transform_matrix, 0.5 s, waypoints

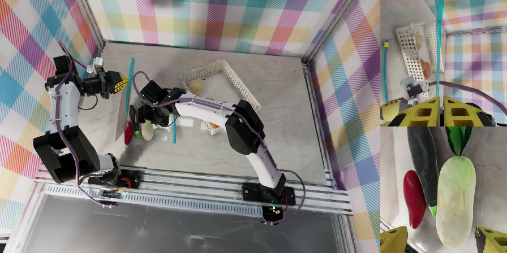R 226 202 88, 6 53 -85, 22 -84 -50, 64. L 294 274 257, 55 -78 -29, 6 -31 95, 3. Camera -185 3 860, 47 3 -88, 10 -100 2
right matrix: 0.975 0.216 0.056 0.226 0.155 -0.837 0.526 0.202 0.161 -0.504 -0.849 0.088; gripper: 0.064
left matrix: 0.832 0.056 0.552 0.294 0.540 -0.306 -0.784 0.274 0.125 0.950 -0.285 0.257; gripper: 0.003

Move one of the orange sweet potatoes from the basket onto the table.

right matrix: 0.775 0.629 -0.052 0.296 0.578 -0.675 0.458 0.078 0.253 -0.385 -0.888 0.145
left matrix: 0.832 0.055 0.552 0.294 0.540 -0.307 -0.784 0.274 0.127 0.950 -0.285 0.257; gripper: 0.000
